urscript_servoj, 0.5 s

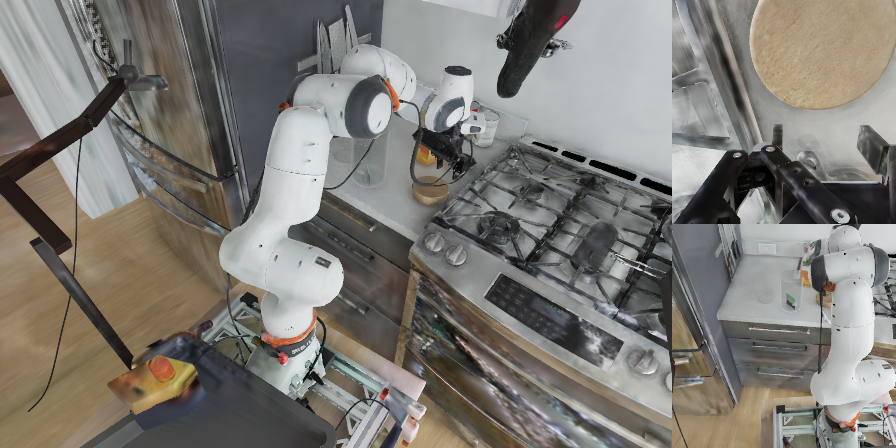R joints 10 28 -19 -97 11 133 9, 701 -85 63, 14 -7 -99, 37 93 -1, 63. Camera -374 -389 845, 60 41 -69, 56 -83 0
servoj([0.1760, 0.4899, -0.3301, -1.7002, 0.1893, 2.3165, 0.1509])
rq_move(67)

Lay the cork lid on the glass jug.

servoj([0.1748, 0.5443, -0.3252, -1.7250, 0.2132, 2.4056, 0.1548])
rq_move(66)
